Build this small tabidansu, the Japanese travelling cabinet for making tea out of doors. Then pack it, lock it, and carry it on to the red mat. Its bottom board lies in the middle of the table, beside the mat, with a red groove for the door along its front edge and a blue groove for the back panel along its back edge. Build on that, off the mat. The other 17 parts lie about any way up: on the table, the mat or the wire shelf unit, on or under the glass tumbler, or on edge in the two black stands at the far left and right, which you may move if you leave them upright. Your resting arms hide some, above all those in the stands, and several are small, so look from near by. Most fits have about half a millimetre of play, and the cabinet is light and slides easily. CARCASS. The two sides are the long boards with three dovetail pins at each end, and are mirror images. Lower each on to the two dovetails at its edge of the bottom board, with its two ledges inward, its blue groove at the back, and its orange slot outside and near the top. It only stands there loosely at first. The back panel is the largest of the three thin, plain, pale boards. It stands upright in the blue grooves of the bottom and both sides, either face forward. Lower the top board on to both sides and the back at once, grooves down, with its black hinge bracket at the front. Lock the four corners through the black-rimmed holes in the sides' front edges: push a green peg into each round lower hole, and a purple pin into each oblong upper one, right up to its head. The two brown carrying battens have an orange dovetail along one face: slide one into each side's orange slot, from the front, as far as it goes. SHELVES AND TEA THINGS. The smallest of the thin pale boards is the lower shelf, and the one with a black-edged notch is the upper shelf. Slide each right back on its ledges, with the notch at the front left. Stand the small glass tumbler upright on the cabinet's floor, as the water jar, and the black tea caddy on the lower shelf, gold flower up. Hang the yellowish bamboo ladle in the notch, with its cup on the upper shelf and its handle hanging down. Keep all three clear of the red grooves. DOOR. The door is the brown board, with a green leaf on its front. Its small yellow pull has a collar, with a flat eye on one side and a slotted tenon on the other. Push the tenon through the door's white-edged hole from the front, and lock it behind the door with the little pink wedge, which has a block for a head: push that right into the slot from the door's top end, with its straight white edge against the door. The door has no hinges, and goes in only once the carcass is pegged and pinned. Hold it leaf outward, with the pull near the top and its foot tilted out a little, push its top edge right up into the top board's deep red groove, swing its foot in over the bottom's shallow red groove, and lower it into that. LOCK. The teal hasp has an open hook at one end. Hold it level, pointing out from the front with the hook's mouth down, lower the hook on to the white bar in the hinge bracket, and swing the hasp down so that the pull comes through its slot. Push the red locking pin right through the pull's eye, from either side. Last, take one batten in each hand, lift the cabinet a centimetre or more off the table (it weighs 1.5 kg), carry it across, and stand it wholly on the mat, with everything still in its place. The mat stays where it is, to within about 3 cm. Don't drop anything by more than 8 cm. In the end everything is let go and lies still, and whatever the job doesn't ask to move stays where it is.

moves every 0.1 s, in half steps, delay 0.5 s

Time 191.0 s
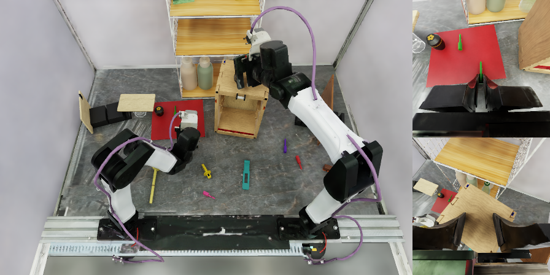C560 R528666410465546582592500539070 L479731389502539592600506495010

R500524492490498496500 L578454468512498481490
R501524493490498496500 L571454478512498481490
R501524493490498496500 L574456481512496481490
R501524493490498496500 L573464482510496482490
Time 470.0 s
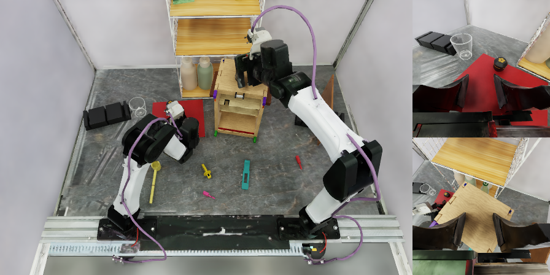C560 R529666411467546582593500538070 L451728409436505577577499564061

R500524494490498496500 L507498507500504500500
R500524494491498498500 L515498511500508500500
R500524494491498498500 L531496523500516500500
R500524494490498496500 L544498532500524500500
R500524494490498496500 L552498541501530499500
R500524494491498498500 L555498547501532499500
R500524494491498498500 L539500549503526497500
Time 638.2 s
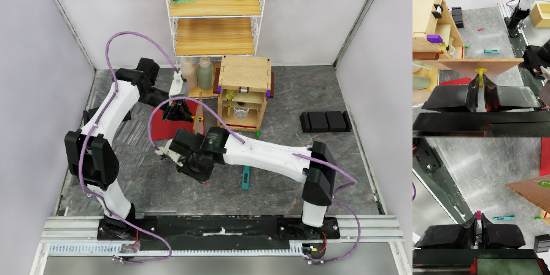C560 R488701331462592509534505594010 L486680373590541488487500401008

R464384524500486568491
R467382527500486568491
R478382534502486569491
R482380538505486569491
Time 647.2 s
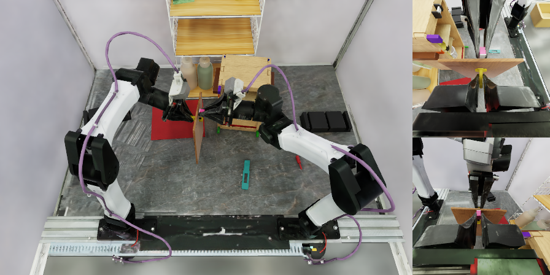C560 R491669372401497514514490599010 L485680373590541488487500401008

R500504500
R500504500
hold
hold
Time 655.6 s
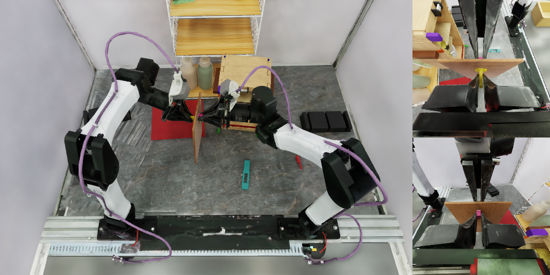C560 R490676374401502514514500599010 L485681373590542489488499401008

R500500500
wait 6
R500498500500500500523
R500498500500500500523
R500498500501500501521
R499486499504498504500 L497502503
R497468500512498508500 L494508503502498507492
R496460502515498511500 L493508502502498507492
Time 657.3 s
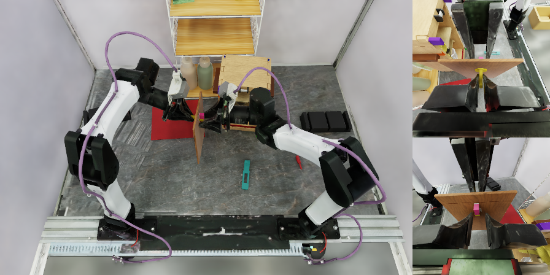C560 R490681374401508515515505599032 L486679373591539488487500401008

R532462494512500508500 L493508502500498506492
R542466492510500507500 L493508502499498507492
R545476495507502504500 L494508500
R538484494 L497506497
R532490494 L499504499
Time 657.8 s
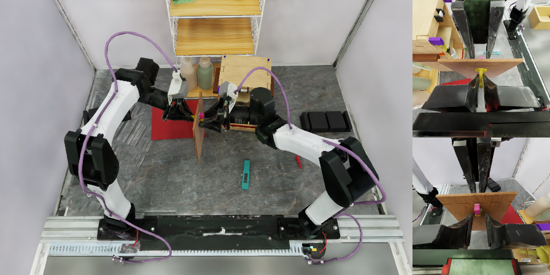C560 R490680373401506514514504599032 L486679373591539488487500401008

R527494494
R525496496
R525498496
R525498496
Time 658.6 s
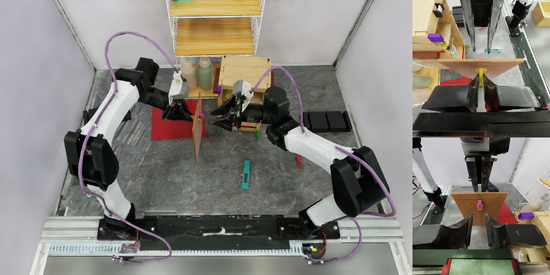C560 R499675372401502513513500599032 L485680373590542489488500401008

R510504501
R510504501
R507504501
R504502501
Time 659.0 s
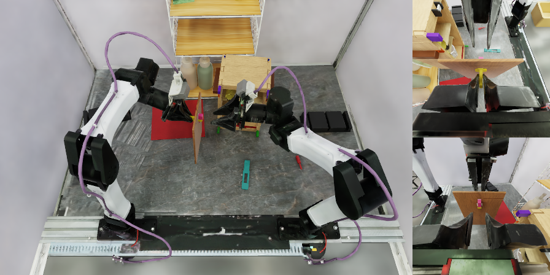C560 R500674372401502513513499599032 L485680373590542489488499401008

hold
hold
hold
hold
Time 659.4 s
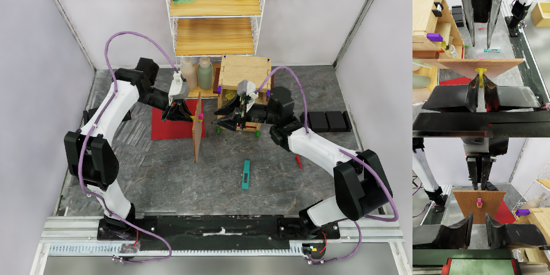C560 R501674372401502514514499599032 L485680373590542489488500401008

hold
R508502500496502502538 L500500500
R515504498493504502538 L501500499
R537508495483512504527 L503500497500496497492
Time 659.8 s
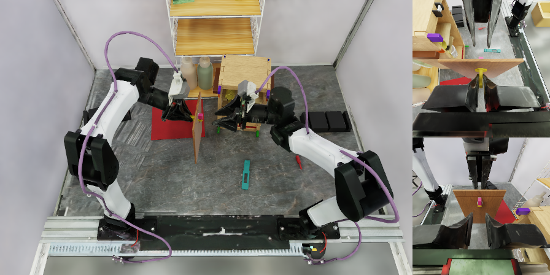C560 R501675371401503514514499599032 L485680373590542489488500401008

R552506493476518505500 L503500497500494497492
R569508492468524509500 L504500496500492497492
R578510495462528512500 L505496491503490497492
R576516496455532514500 L508492488504486496492
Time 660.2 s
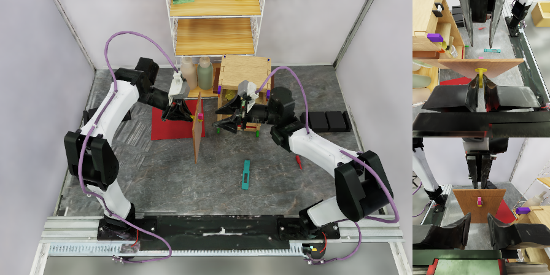C560 R503676372401503515515500599068 L485680373590542489488500401008

R573520496454532515500 L511490488507484495492
R566518498454532518500 L514492491507482495492
R562520500453532519500 L514492496508480497492
R558520501451530521500 L513496501508476497492
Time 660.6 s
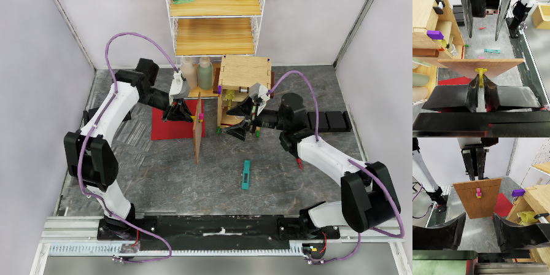C560 R513678370403504525525513596069 L485681373591541491491497400008

R554520503451530521500 L513496504508474497492
R551520503451530521500 L514494505510470495492
R548522503450530522500 L517490508510468495492
R547526502450530522500 L520490510511464494492
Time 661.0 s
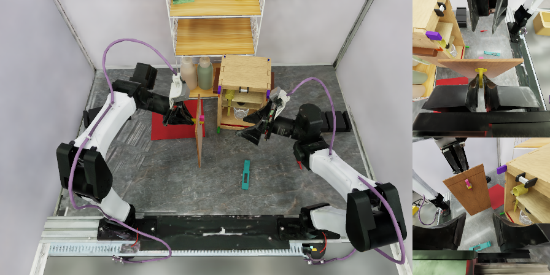C560 R525683369408505540539534586069 L486680370592539497498496400008

R547526502447530522500 L522486515513462495492
R544526502447528522500 L524486519514458494492
R543524501446528524500 L524484522514454494492
R541528497447528525500 L522484526514452494492
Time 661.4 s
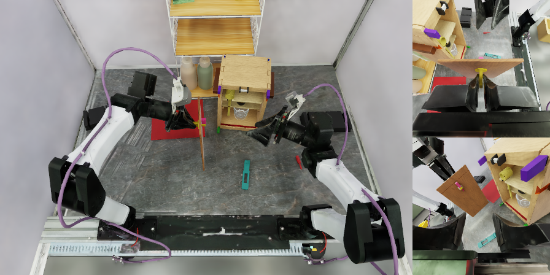C560 R534685368415506552547554570069 L488680366592538507509495401008

R539530495445528525500 L523480529514450494492
R535528494449526524500 L521478533517448494492
R534524496453524522500 L519478533518448492492
R524520495463518517500 L516478533518448492492
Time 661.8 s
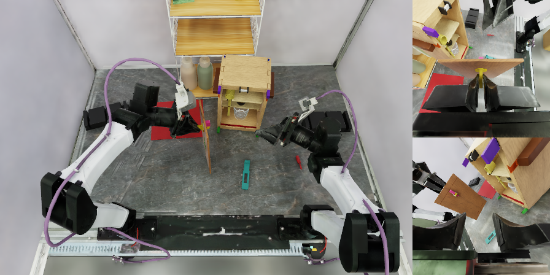C560 R542688368423511563550571549069 L492680364591538519523495403008

R517516496471514514500 L513474536517448491492
R507510498479508511500 L515470538518446489492
R503508503488506508500 L515468538519446488492
R502504504492504506500 L513468536519446488492
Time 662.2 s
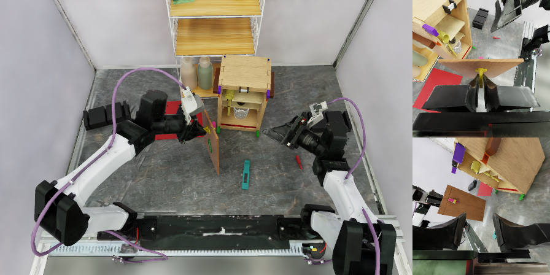C560 R548691367430518569547584525069 L497681362586539533538495408008

R502502504494502503500 L512464538519448488492
R500500503 L513462539521446486492
R499500504 L515464540521446486492
R500500506 L519464542521444486492
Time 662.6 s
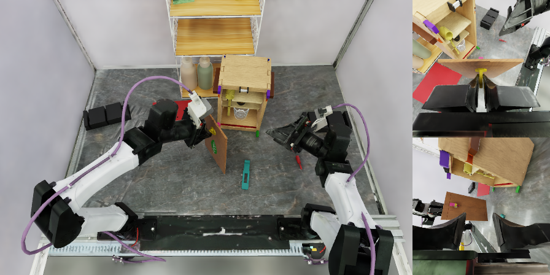C560 R550693367433523571544589513069 L500682361578541547553496415008

R500498506 L519462544519444485492
R499498504 L521454546520442483492
R500494503 L522442547523440480492
R500492503 L525436547526440478492
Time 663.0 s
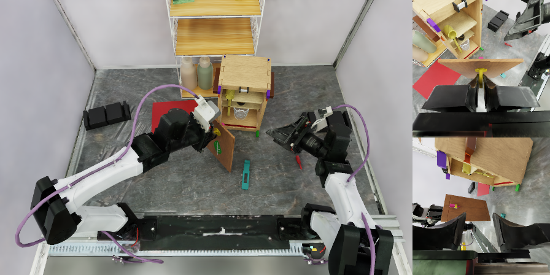C560 R550694366434523571544589512069 L504682360570541559565499424008

R500492503 L525438544526438478492
R499492501 L523442543523438478492
R499492501 L520444543522436479492
R499492501 L518446540517438481492
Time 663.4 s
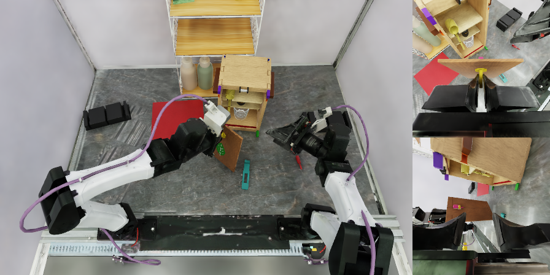C560 R551694367434524571543590510069 L508686360557543570577502436008

R500492503 L512454538515438484492
R500494503 L503464532511442488492
R500494503 L497474530507446493492
R501496501 L491480527504452496492
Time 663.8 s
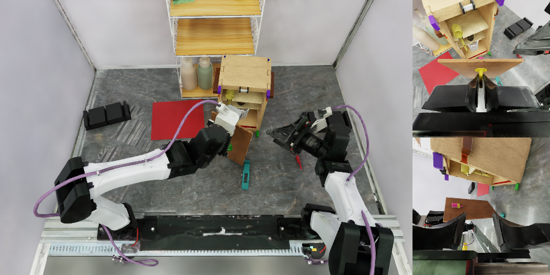C560 R551694367434524571543590510069 L515684362544538581587504451008

L487480526501456499492
L484484523500462500492
L483486522499464501492
L481488524497468503492
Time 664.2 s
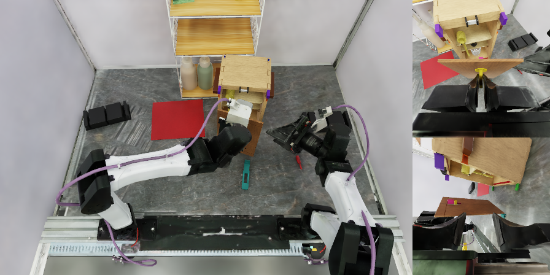C560 R551694367434524571543590510069 L522681365529537588595500468008

L481490526496468504492
L480494528496470504492
L479498532495472506492
L478504536495476506492
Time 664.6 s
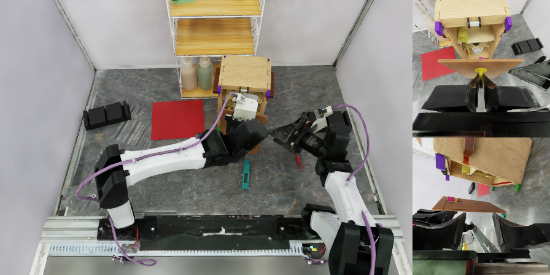C560 R551694367434524571543590510069 L524681367519543588598498479008

L479506541495478506492
L482508541497482506492
L485510540499484504492
L488510540504486504492
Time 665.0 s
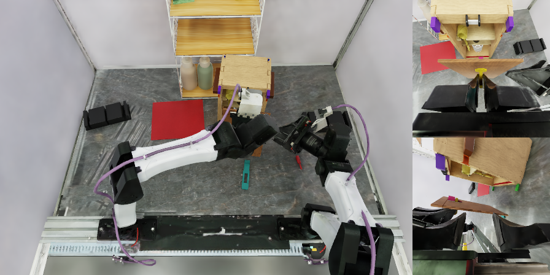C560 R551694367434524571543590510069 L526681368512550586599498487008

L488508543506486503492
L489502544510488501492
L491498543513490501492
L491490540514490499492
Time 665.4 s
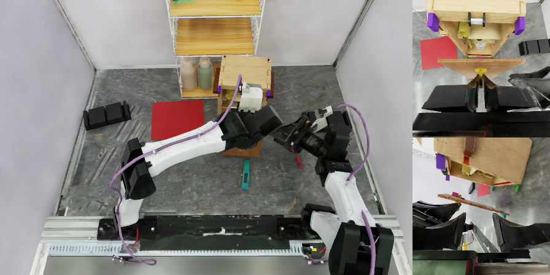C560 R551694367434524571543590510069 L526683371507557582600499492008

L493490540516490501492
L495492541516492501492
L496490540516492501492
L498488541516492501492
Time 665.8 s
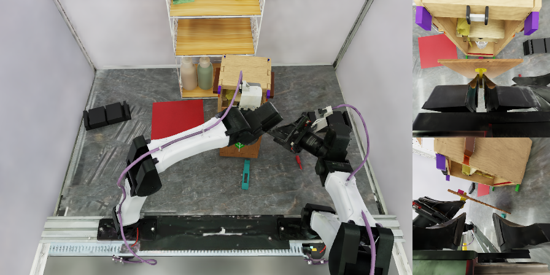C560 R551694367434524571543590510069 L525687374505560580600500494008

L495486541517492499492
L498486541517492499492
L496482540517492499492
L495484538516492501492
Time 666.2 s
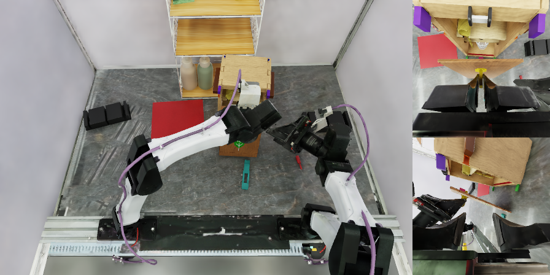C560 R551694367434524571543589511069 L525688375504560580600500494008

L495484536516492501492
L496482534516492501492
L495478533517492499492
L496480531517492499492
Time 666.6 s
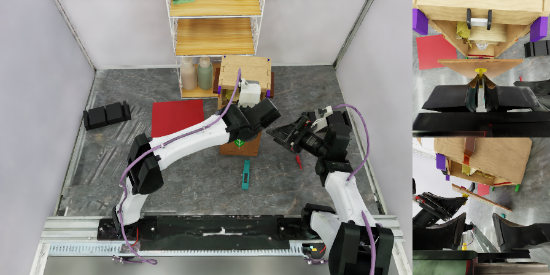C560 R551694367434524571543589511069 L526688377505560580600500495008

L494480530517492499492
L493480529516492501492
L490484523514492502492
L488488516513492504492
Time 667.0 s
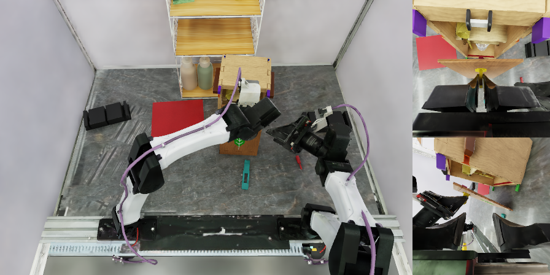C560 R551693367434523571543589511069 L526689378505561579600500494008

L491492510510494504492
L492498506504496504492
L494502500
L494506497
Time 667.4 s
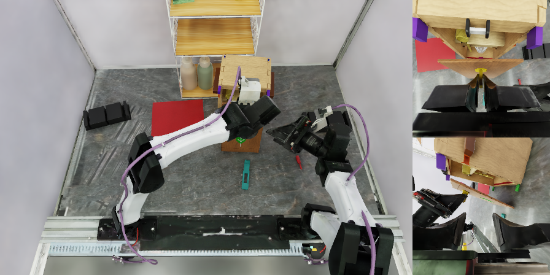C560 R551693367434523571543589511069 L526687380505558581600498495008

L497506497
L498506496
L498506496
L498506496
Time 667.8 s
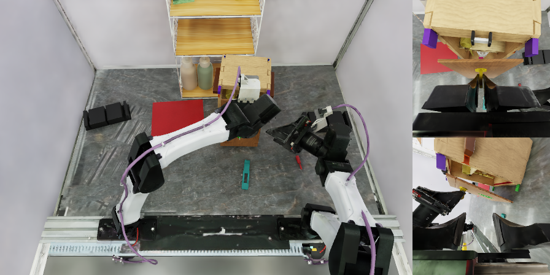C560 R551693367434523571543589511069 L526686382503554584600499498008

L498504496
L498502496
hold
hold
hold
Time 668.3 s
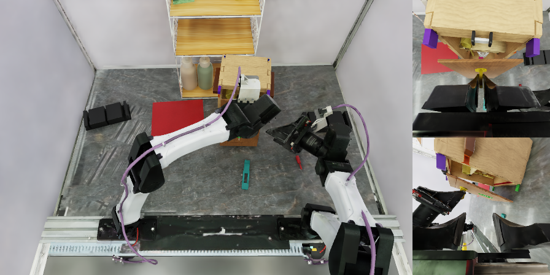C560 R551693367434523571543589511069 L525686382502554584600500498008

hold
hold
L502498504
L502500507
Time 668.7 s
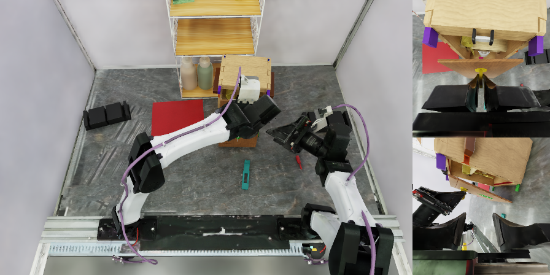C560 R551693367434523571543589511069 L525686382501555584600501498008

L502500513501498499492
L502500518
L501500523
L500496524
L501492525
L505490524
L510490522
L511492518
L512490516
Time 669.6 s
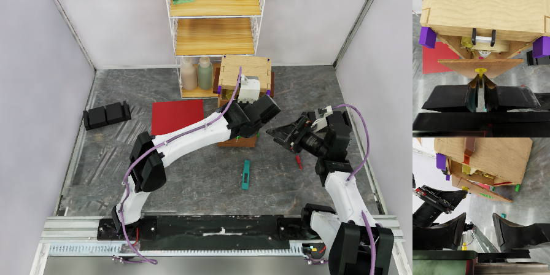C560 R551693367434523571543589511069 L524688383500555583600502499008

L512490516
L514490518503502494492
L514492518503502494492
L515492516501502493492
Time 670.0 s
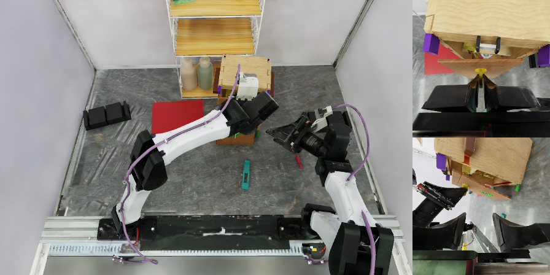C560 R551693367434523571543589511069 L523688386498555584600503500008

L513492515500502494492
L513492515500502494492
L511494515
L508496512
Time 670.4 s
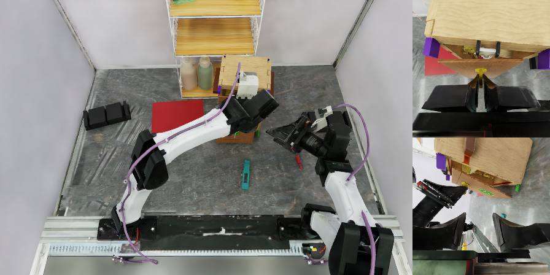C560 R551693367434523571543589511069 L524688387498555584600503500008

L506496511
L508496510
L508498510
L507498507
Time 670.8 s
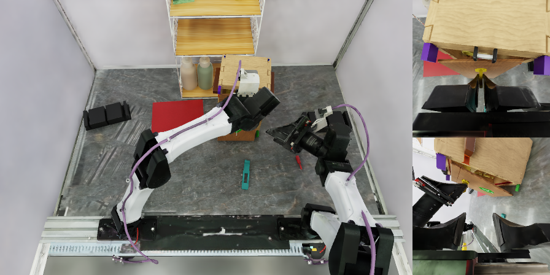C560 R551693367434523571543589511069 L525687389498554584600502501008

L506498505
L506498503
L506496503
L506496503
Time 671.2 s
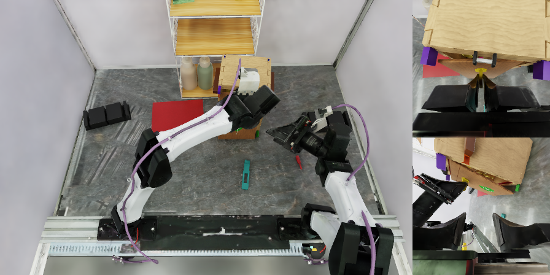C560 R551693367434523571543589511069 L525687390498554584600502501008

L504498501
hold
hold
hold
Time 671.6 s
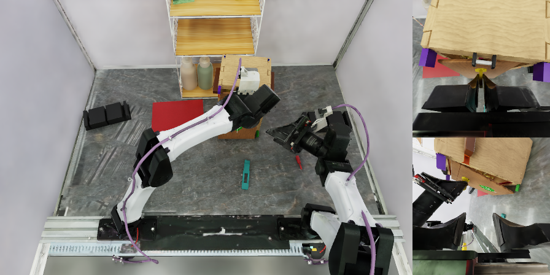C560 R551693367434523571543589511069 L525687391498554584600502501008

hold
hold
L501498501
L501498501501502499492
